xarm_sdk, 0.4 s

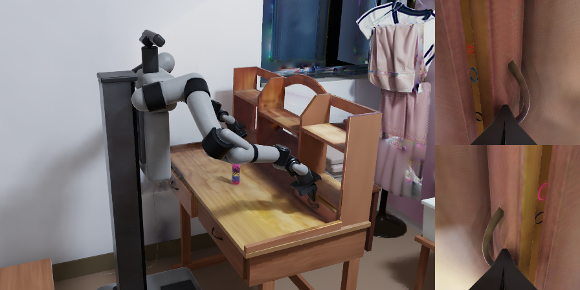R 498 -342 51, 42 -2 -91, 91 -1 42, 0. L 508 311 55, 42 0 -91, -91 1 -42, 0. Camera -432 -1626 831, 36 87 -34, 92 -39 0
right.set_servo_cartesian([497.7, -341.7, 50.9, 155.2, 0.6, 88.8])
right.set_gripper_position(0)
left.set_servo_cartesian([508.3, 311.2, 54.7, -155.2, 0.3, -90.7])
left.set_gripper_position(0)

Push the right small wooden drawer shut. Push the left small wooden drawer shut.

right.set_servo_cartesian([516.5, -339.0, 54.1, 155.0, 0.3, 89.1])
left.set_servo_cartesian([524.8, 308.0, 55.6, -155.0, 0.2, -91.3])
